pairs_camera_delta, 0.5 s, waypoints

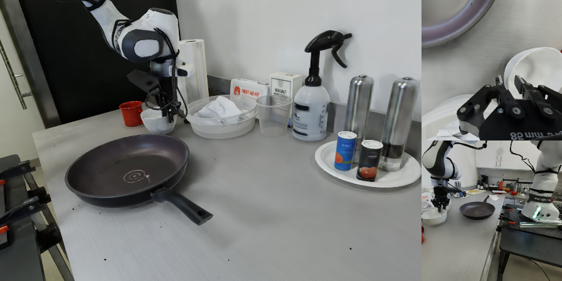R -149 -76 928, -5 81 58, -65 -47 60, 30. Camera 390, -9 -89 -44

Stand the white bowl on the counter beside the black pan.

position x=+1 y=+0 z=-2 rotation rx=-0.7 ry=+0.1 rz=+0.0 grip=-30
